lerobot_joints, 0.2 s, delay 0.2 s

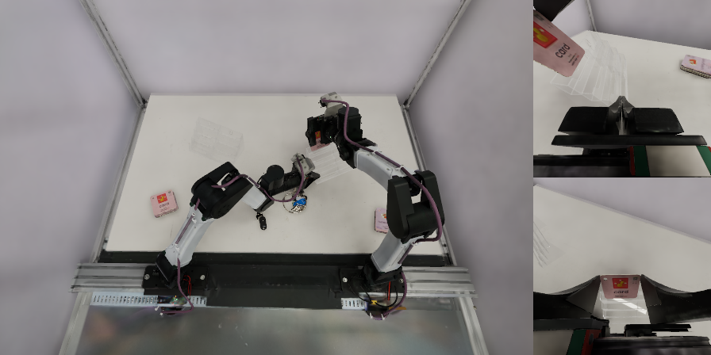R joints 15 99 65 8 -10 -4, 478 -150 150, 82 39 -42, 43 -90 0, 78. L joints -48 134 64 70 16 1, 354 -153 41, 42 -90 -7, -91 -42 -2, 0. Camera -179 11 941, 50 2 -87, 2 -100 -1
{"right_j1.pos": 15.0, "right_j2.pos": 98.8, "right_j3.pos": 65.0, "right_j4.pos": 8.5, "right_j5.pos": -9.5, "right_j6.pos": -3.9, "right_grip.pos": 86, "left_j1.pos": -47.8, "left_j2.pos": 134.2, "left_j3.pos": 63.6, "left_j4.pos": 70.1, "left_j5.pos": 16.3, "left_j6.pos": 0.7, "left_grip.pos": 0}

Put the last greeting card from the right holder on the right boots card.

{"right_j1.pos": 12.5, "right_j2.pos": 91.5, "right_j3.pos": 81.2, "right_j4.pos": -27.0, "right_j5.pos": -4.6, "right_j6.pos": 0.1, "right_grip.pos": 80, "left_j1.pos": -47.8, "left_j2.pos": 134.7, "left_j3.pos": 63.4, "left_j4.pos": 67.3, "left_j5.pos": 16.4, "left_j6.pos": 0.4, "left_grip.pos": 0}
